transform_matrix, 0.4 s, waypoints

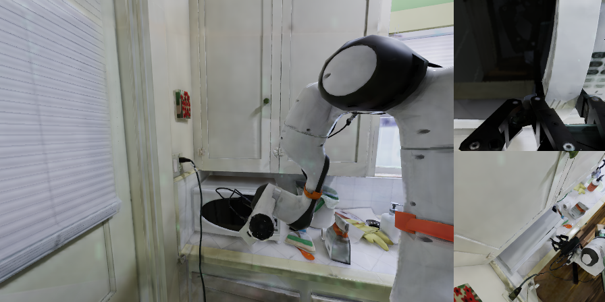R 531 -128 135, 65 -60 -46, -68 -73 -1, 36. Camera 17 371 552, 85 -52 -11, -52 -85 -1
matrix: 0.332 -0.683 0.651 0.531 -0.322 -0.731 -0.602 -0.128 0.887 -0.010 -0.462 0.135; gripper: 0.036

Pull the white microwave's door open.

matrix: 0.272 -0.813 0.514 0.486 -0.384 -0.582 -0.717 -0.070 0.882 -0.002 -0.470 0.134; gripper: 0.000
